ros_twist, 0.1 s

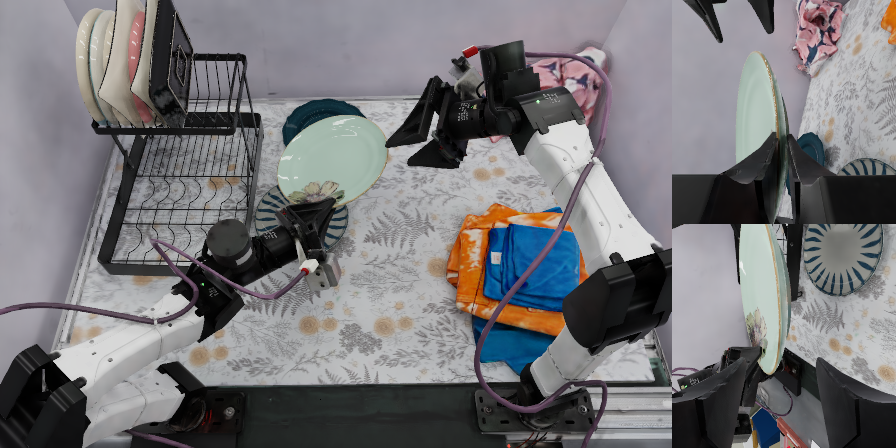R 346 -75 317, 36 74 -57, 1 -61 -79, 56. L 268 43 267, 51 -86 2, -41 -26 -87, 6. Camera -185 18 964, 52 2 -86, 0 -100 -2

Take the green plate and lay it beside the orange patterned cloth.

right_twist: {linear: {x: 0.021, y: 0.035, z: -0.028}, angular: {x: -0.01, y: -0.02, z: 0.02}}
right_gripper: {position: 0.050}
left_twist: {linear: {x: -0.006, y: -0.005, z: 0.007}, angular: {x: -0.01, y: -0.01, z: -0.09}}
left_gripper: {position: 0.000}
